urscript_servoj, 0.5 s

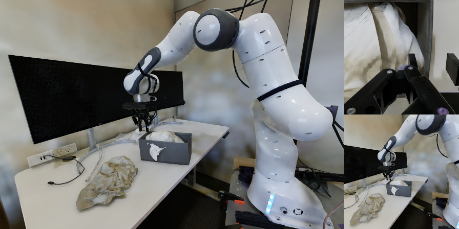R joints 19 23 -30 -104 15 123 62, 626 -81 165, -3 1 -100, 98 21 -2, 40. Camera 121 523 430, 44 -87 -22, -89 -45 -3
servoj([0.3368, 0.4043, -0.5219, -1.8230, 0.2551, 2.1449, 1.0880])
rq_move(141)

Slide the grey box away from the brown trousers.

servoj([0.3200, 0.4836, -0.4951, -1.8553, 0.2975, 2.2690, 1.0685])
rq_move(151)
